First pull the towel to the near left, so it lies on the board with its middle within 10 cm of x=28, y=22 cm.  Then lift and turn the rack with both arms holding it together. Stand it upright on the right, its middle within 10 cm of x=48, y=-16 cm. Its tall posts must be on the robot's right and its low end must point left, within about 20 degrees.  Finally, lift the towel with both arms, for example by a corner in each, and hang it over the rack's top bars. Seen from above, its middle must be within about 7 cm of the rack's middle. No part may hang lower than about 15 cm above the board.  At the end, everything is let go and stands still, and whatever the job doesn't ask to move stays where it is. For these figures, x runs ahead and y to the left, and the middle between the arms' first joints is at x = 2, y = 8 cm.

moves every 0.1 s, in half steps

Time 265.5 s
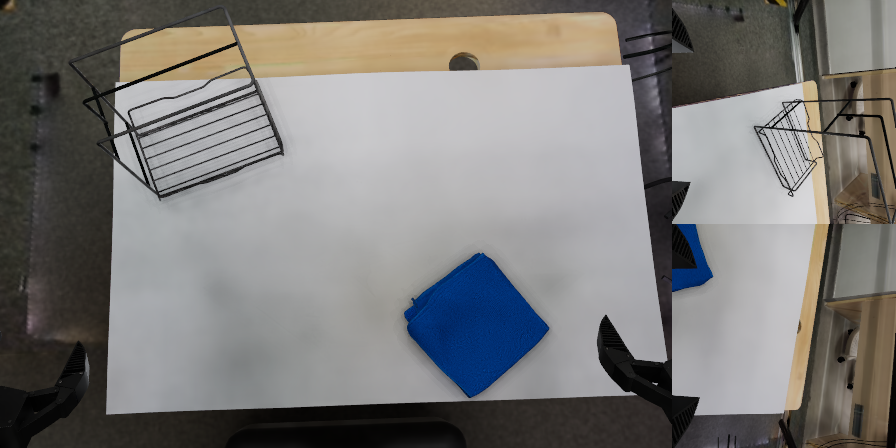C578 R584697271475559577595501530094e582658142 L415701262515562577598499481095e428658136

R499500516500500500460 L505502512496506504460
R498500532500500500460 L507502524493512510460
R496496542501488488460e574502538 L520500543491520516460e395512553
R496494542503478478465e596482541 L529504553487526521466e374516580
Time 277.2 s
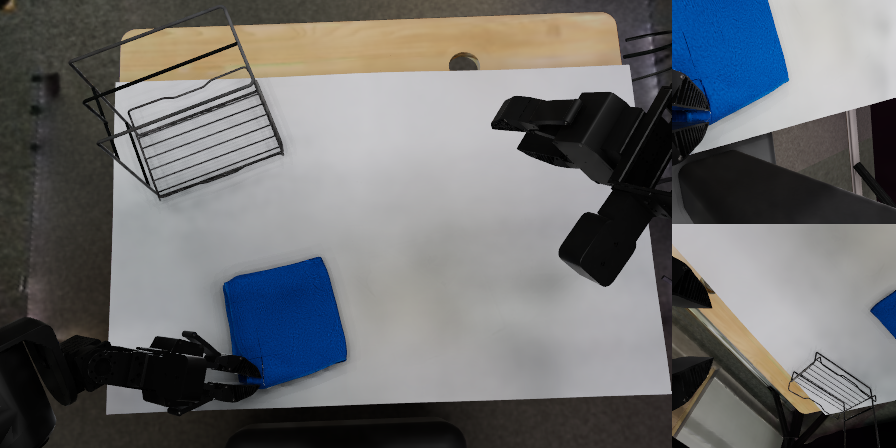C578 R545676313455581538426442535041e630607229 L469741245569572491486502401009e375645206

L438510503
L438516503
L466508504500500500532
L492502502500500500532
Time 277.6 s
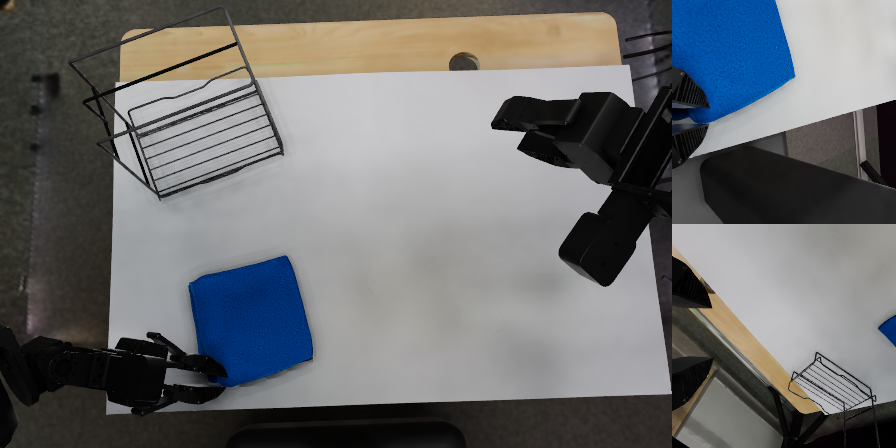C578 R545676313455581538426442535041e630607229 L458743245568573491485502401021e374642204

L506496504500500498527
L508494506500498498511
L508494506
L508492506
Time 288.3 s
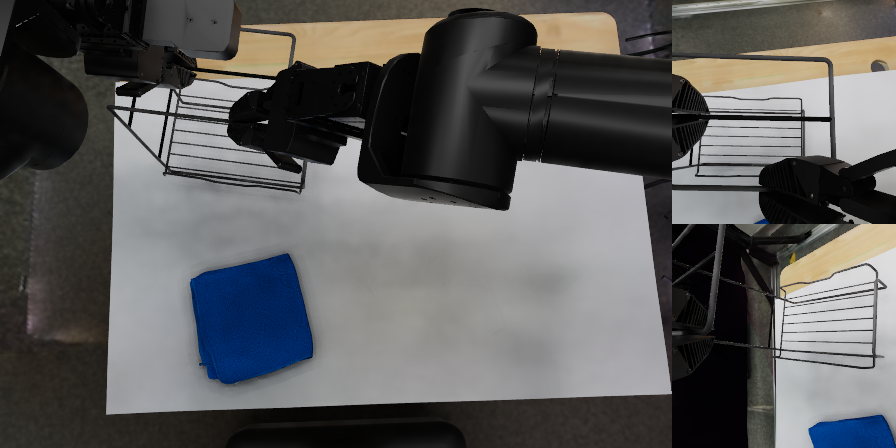C578 R472675313439575524482517403005e581599272 L458675330518596519484522404003e395626253

R517492485502530500496 L538494500502534500498
R517492485502532500496 L540496500502534500498
R515494487502532500496 L540498498500534500498
R513494489504530500496 L538496498500534500498
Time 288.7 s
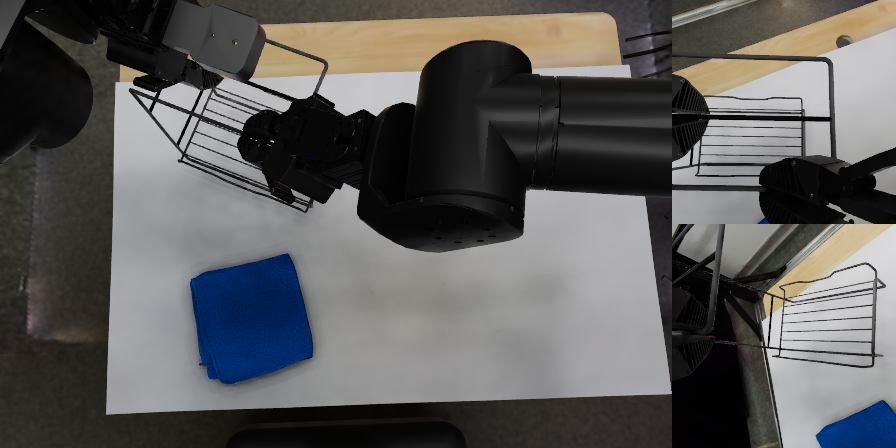C578 R475674310447576538459517410005e582600272 L466675329523596514461522411003e398626256

R513494489504530500496 L538498498500534500498
R514494491502532500496 L540498498500534500498
R512494493502532500496 L540498498500534500498
R512494493502530502496 L538498496500534500498
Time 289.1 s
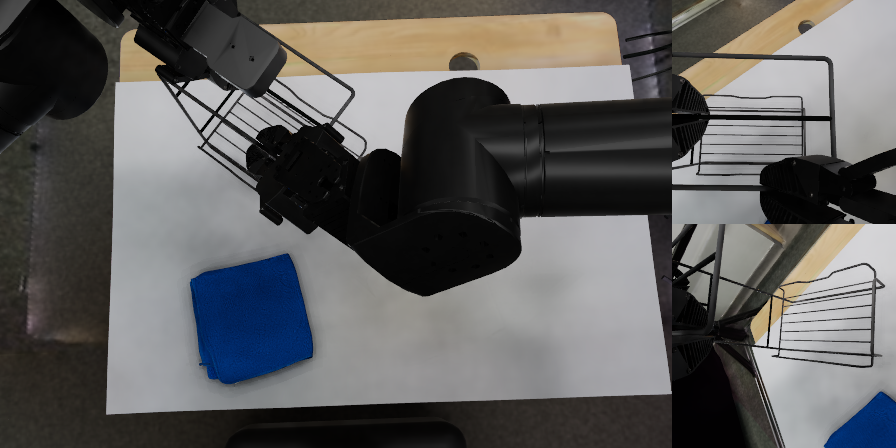C578 R479674307459576550438517423005e581601272 L475675329525596508439522423003e403626260

R512496493502530502496 L540500496500534500498
R512496495504532502496 L540500496500532500498
R512496497504532500496 L540500496500532500498
R512498497502530500496e484506505 L540502494500534500498
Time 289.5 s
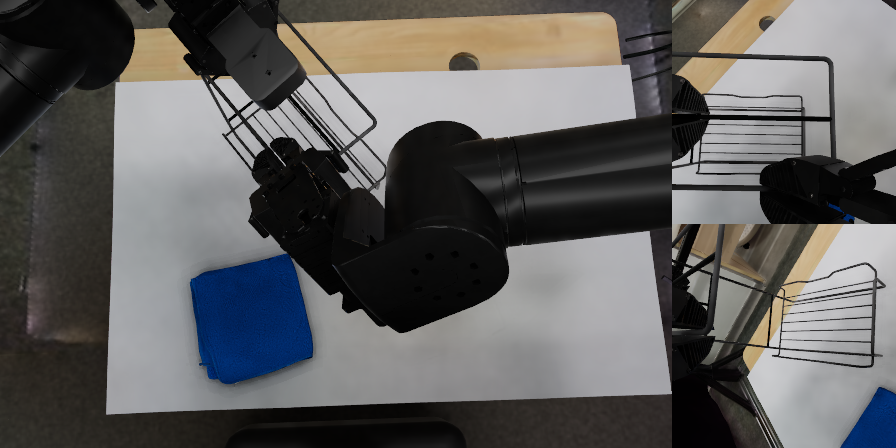C578 R482675305473576559421518441005e579604273 L483675327526596501423522441003e411626264

R512498499502530502496 L540504494500534500498
R514498501502532502496 L540502494500534500498
R512500503502532502496 L540504494500532500498
R512502503502532502496 L540506494500532500498
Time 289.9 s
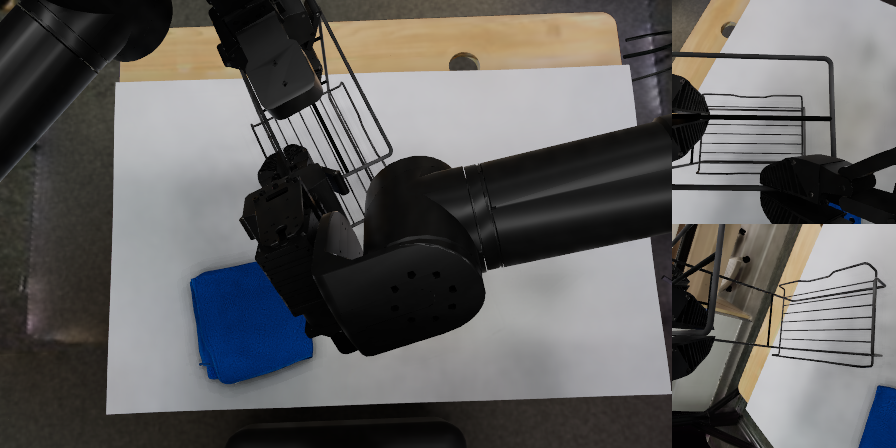C578 R485676305488576564409518462005e575606275 L492676326526596495410522462003e421626269

R514508505502532502496 L540514492500534500498
R514512505502530502496 L538518492500530500498e561488517
R508508506502518500496e482500503 L524514495500518500498e539484510
R500510508504510502496e486492501 L508516500502510502498
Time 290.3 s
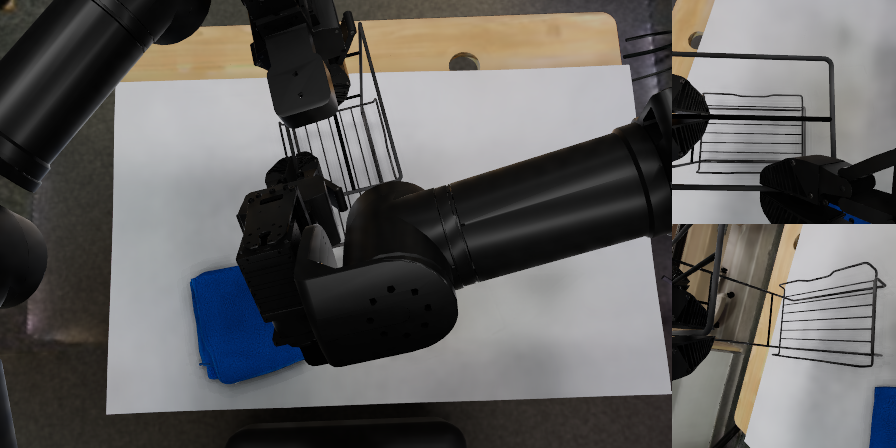C578 R488679304500576565404518479005e571609276 L498679324525596490405522478003e432625272

R501512510504506502496 L506518502502508500498
R502514508502504500496 L508520500500506500498
R502512506502504500496 L506520500
R500506506 L504514500500504500498
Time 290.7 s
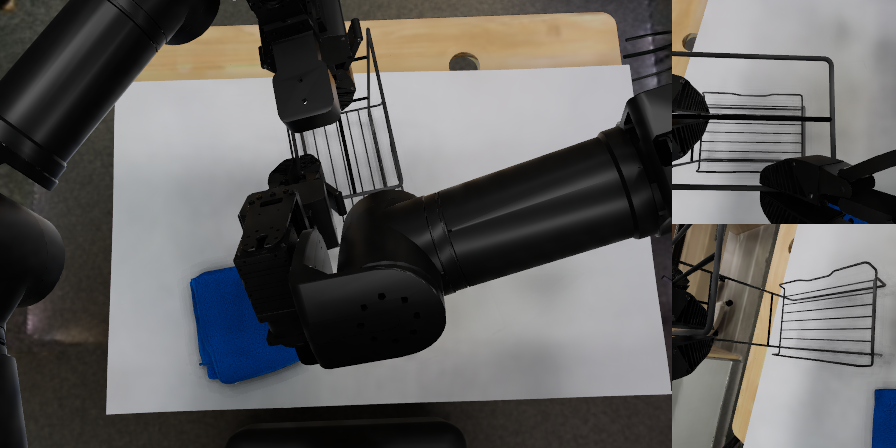C578 R489682305503576565403519482005e570610276 L499682324524596489404522482003e434625272

R498504506e496492500 L500512500
R496504506e496490500 L498512500e500490502
R498504506 L500512500e500490500
R494502508 L496508502
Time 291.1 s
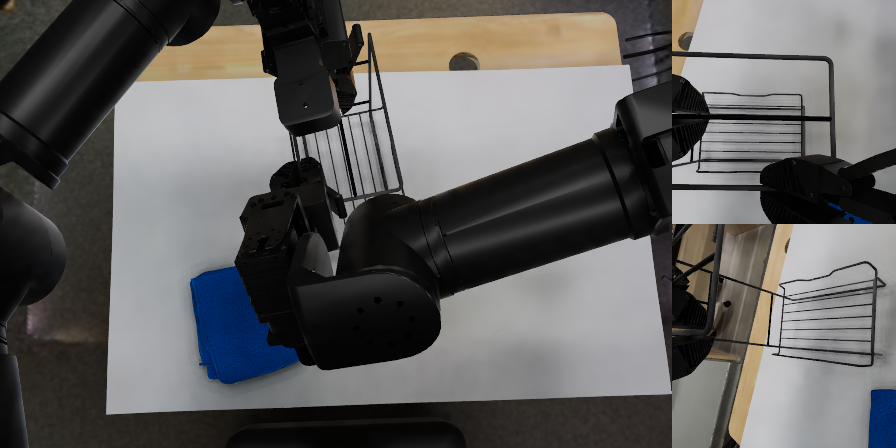C578 R489684305503576565403519482005e568609276 L500684324524596489404522482003e435625272

R496504508 L498510502
R496502506 L498508500
R496498504 L498506498
R496496506
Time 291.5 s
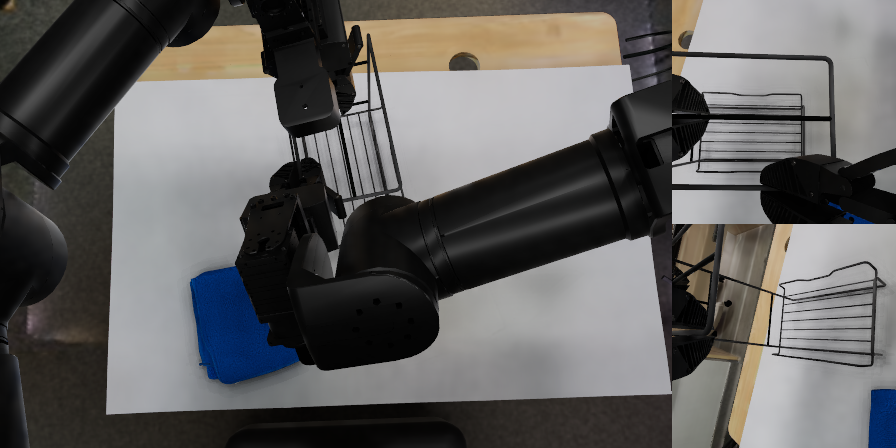C578 R489685305503576565403519482005e568610276 L500685324524596489404522483003e436625272

R496496506
R496496506
R498496506
R498494504
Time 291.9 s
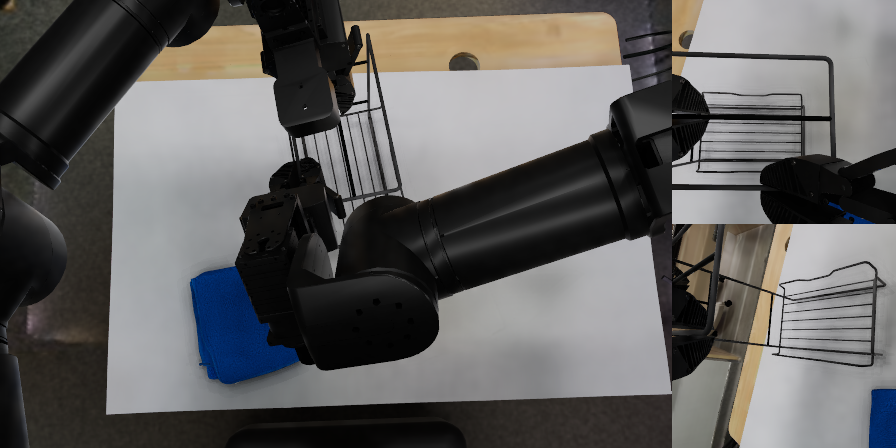C578 R489685305503576565403519482005e568610276 L499685324524596489404522483003e436625272

R498494506
R498496506
R498496504502500502522 L500502500500500500524
R498494504502500502522 L500502500500500500524
R496496502500500502518 L500502500500500500519
R494498500500500502507 L500502500500500500507
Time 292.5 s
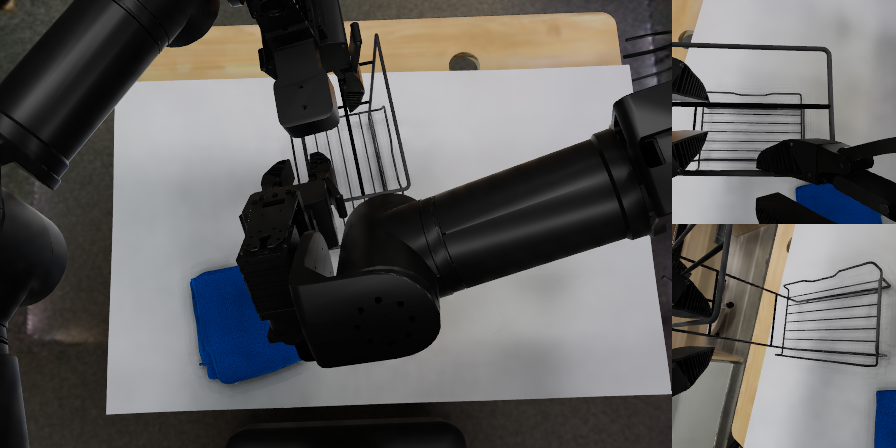C578 R489685306503575566403518483024e569610276 L499685324524596489404522483025e436625272

hold
hold
hold
hold
R504478498500498500515 L504484500500500500515
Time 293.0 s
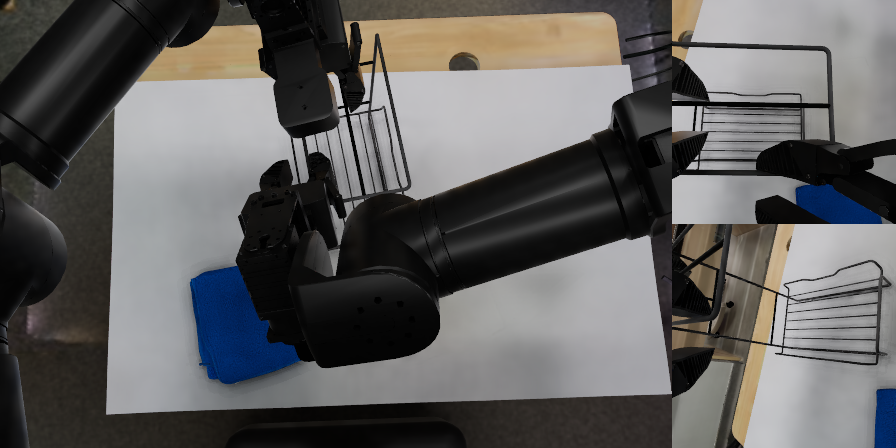C578 R489685305503575566403518483027e569609276 L499685324524596489404522483027e435625272

R508456498500500500515 L508468500500500500515
R528434497502500500511 L496448500508498502511
R542428492 L480436501514498503500
R556448503494500504500e569444473 L460440496522498505500
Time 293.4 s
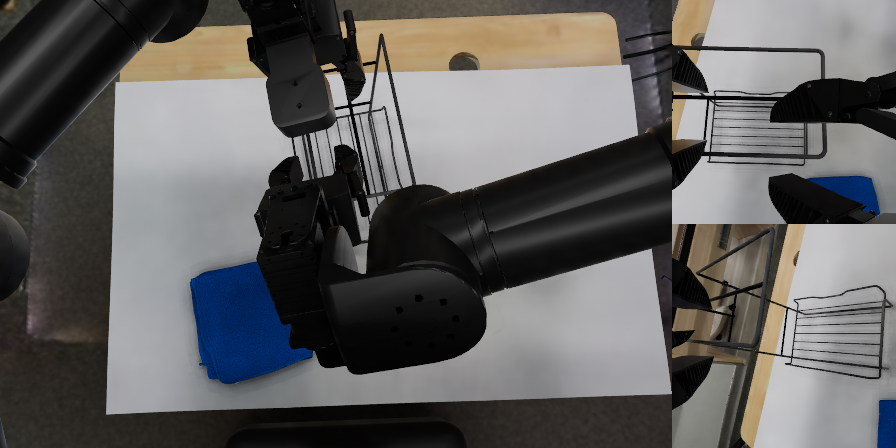C578 R495673304502576565403517482039e577603274 L496677323522598495404521482039e427620270

R559470515488498509500e580456466 L449452489528496507500
R563484527481498513500 L447464477530496506500
R559492525471498517500 L450472468530498508500
R552490535469500520500 L462482460528498509500
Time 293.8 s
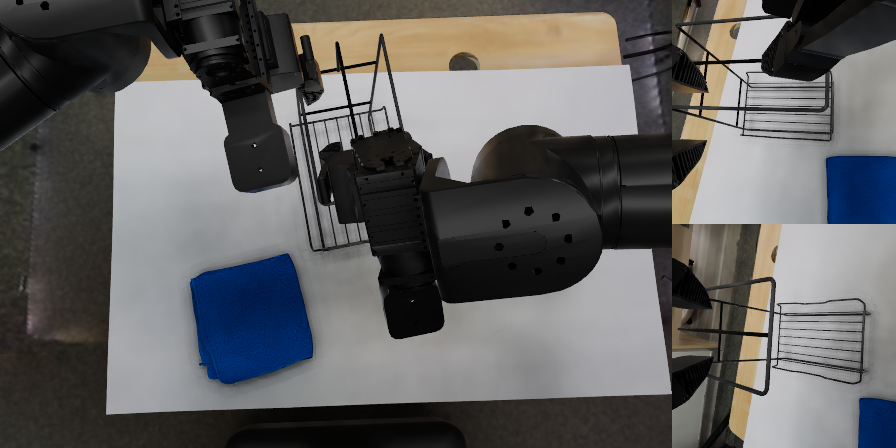C578 R505672307493585552403506478039e593599267 L486672320516598515403519483039e410616264

R546492540471498519500 L472488455530496506500
R544496544471498519500 L483496449530498506500
R542498548469500518500 L491500444528498509500
R535502554467500518500 L503504442528498509500
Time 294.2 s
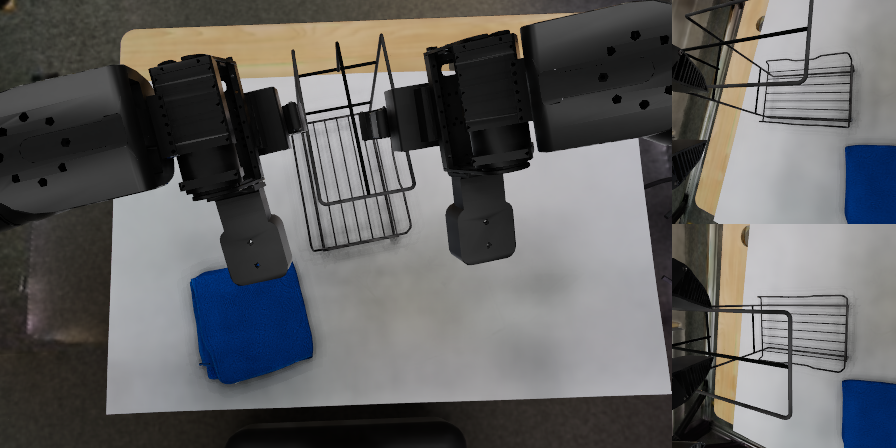C578 R514671315477593528404484475039e599600264 L481670310508592539403516483039e397616256

R529508557467500520500 L511510441528498507500
R502512548471500517500 L523514449526498507500e504526504
R484514537475500513500 L530514460522498505500e519524517
R475512525481500511500 L532514468516500503500
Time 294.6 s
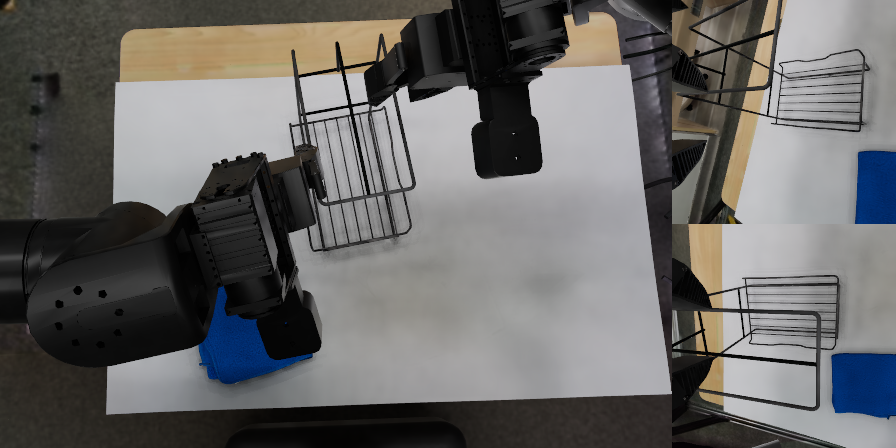C578 R513673323465593508408468478039e591603269 L485672303503582557403515483039e398620256

R481508515484502509500 L525510481512500503500
R482506505486500507500 L522506491508500502500
R484504501490500504500 L518504495508498502500
R488504501492500504500 L514504495506498502500e521484515
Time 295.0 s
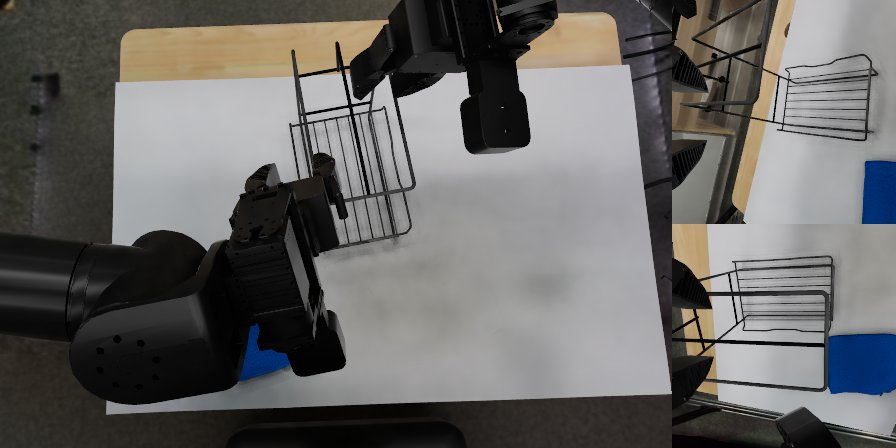C578 R509674324461592500410462481039e584606272 L489673301501578562403515483039e403621260

R492502500492500504500 L514506493504500502500e519478513
R492502500492500502500 L508498502506500502500
R492502500494500502500 L510500499506500502500
R490504501494500502500 L510498499
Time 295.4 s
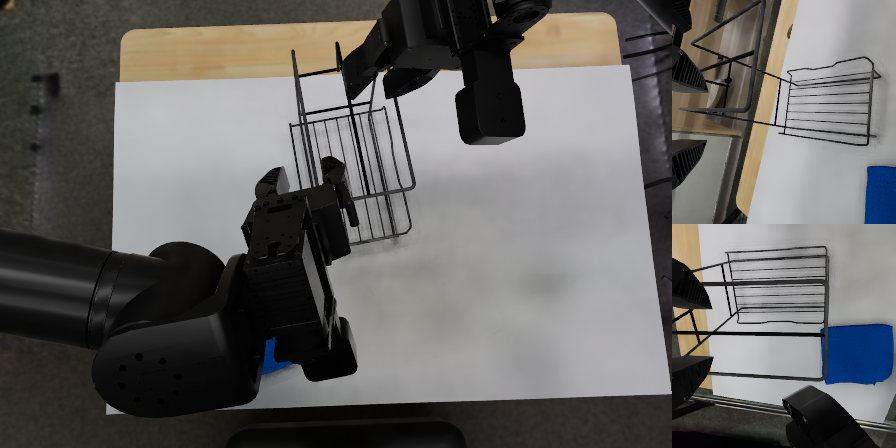C578 R506674324459591495411459483039e580607274 L491674301500576565402515483039e406619262

R492504498494500502500 L510500498504500502500e519478511
R496502500 L504500500e512478507
hold
hold
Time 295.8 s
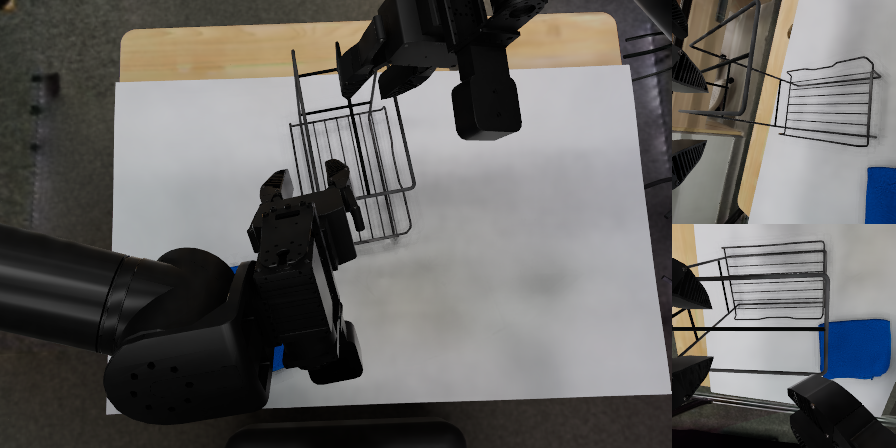C578 R506674324458590494411457484039e578608274 L492674300499575566402514483039e408617263

L502496500
L502496500
hold
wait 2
R498508498 L502504506
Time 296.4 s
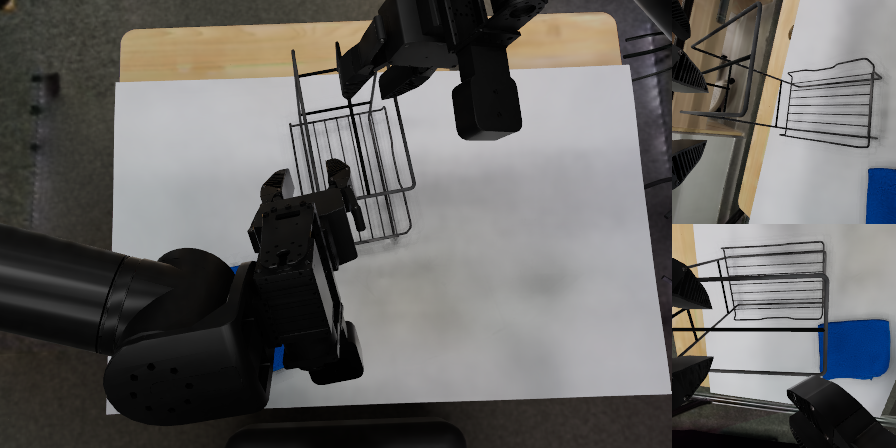C578 R506674324458591493411458484039e578608274 L492674301500575567402514484039e408617263

R496516498 L502510510
R490528497 L501526516
R486532497 L501534514500498500500
R486530495500498500500 L501534510e510498505
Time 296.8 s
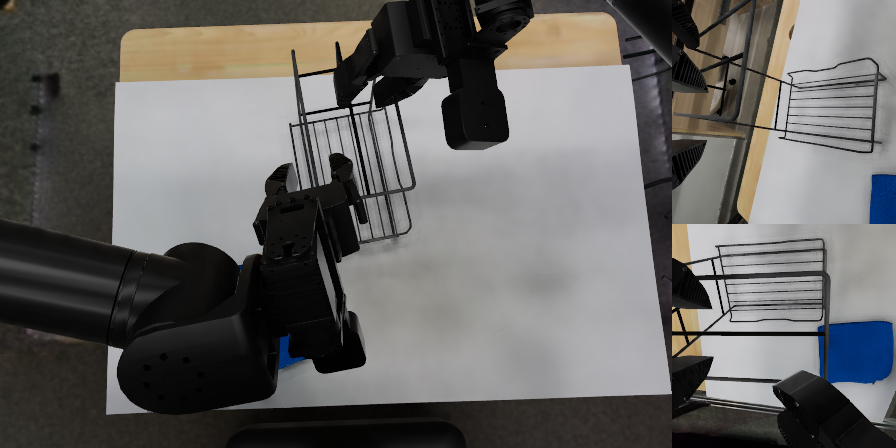C578 R504680323458591493411458484039e578610275 L493678303500574567403515483039e409618264

R490516497 L500522506e508488506
R492512500 L496514508
R492512502 L498514508
R492514500 L500516508
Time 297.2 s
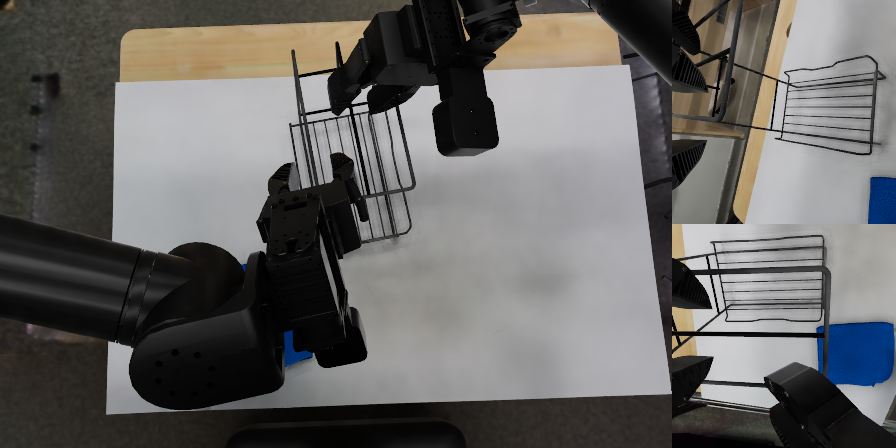C578 R503683322459591493411458483039e577612275 L493681304500574567403515483039e410617264

R492510500 L500516506
R494510500 L498514504
R494508498 L498514504e504492502
R494508498 L500514504e506492504
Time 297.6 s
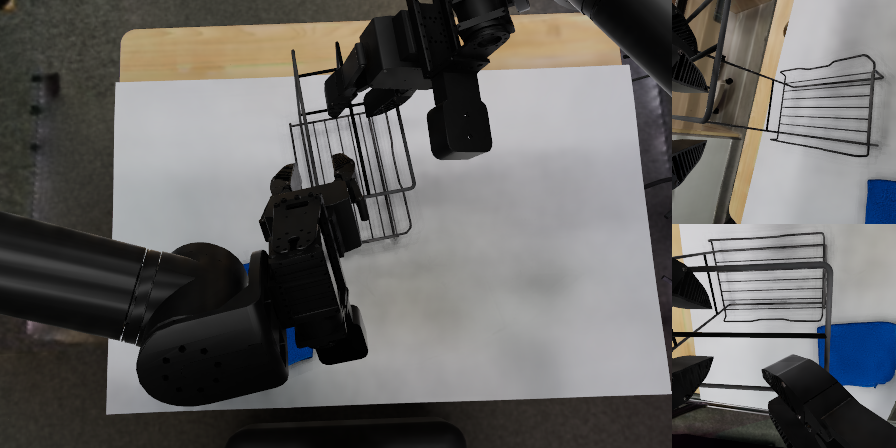C578 R502685322459591493411458483039e576613275 L494684305500574567403515483039e411618265

R492508500 L498510506
R494506500 L498506504
R498502502500500500461 L498504502500498498461
R500500502500500500461 L498504502500500498461
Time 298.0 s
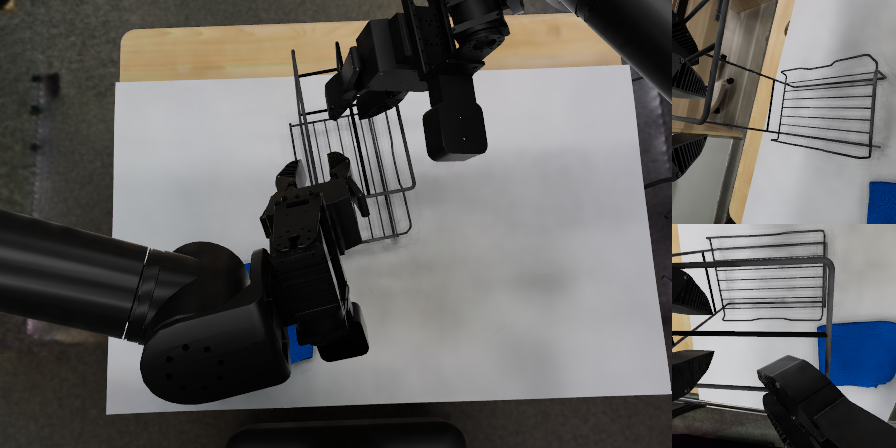C578 R501686322459591493411458483020e576614275 L494684306500574567403515483019e412617265

R498500500500500500471 L498504500500500500471
R498500500500500500490 L498504498498500502491
hold
hold
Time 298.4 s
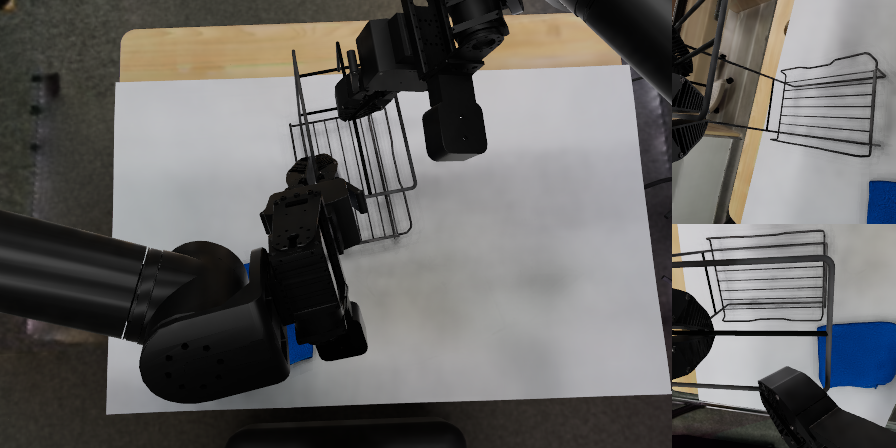C578 R501686322459591493411458483003e575614276 L493685306500574567403515483004e411617265

hold
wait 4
R500484500 L500486500
R502470500 L500472500
R514450501502510502497 L508454504502510498497
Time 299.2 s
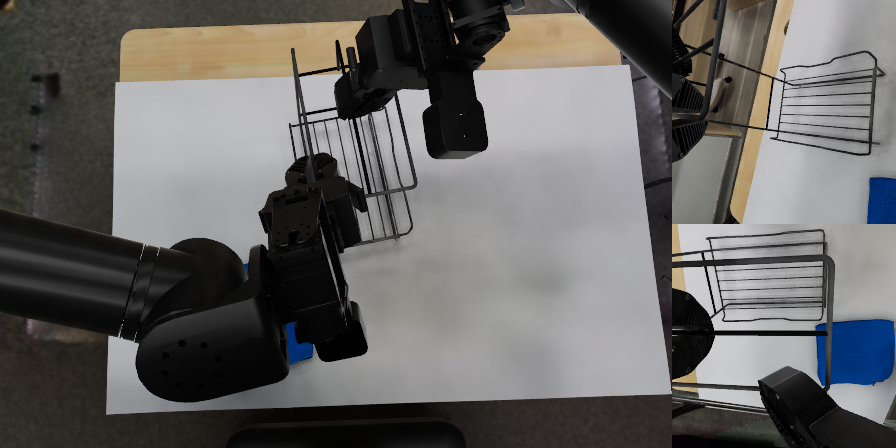C578 R501683322459591493410458485004e577612275 L493682306500575566402514484004e410615264

R526442501502520500497 L516446507502520498497
R538454500500528500497 L522456509502528500497
R542470498502532502497 L525472511502532500497
R544484496502532502497 L529484511500534500497
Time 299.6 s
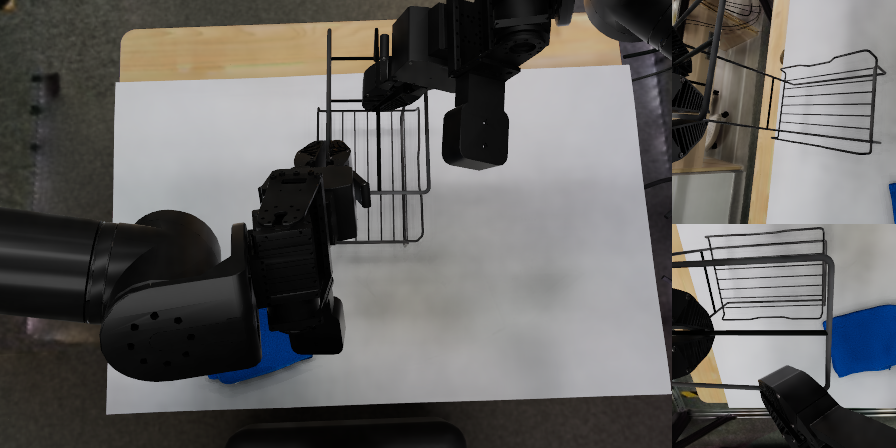C578 R509677322458591501409458504004e592607269 L498675307514575565401515505004e406609261

R544486498502532500497 L529488511500534500497
R544488498502534500497 L529490513502534500497
R544488496502534500497 L531490512502534498497
R544490496502534500497 L533492512500534498497
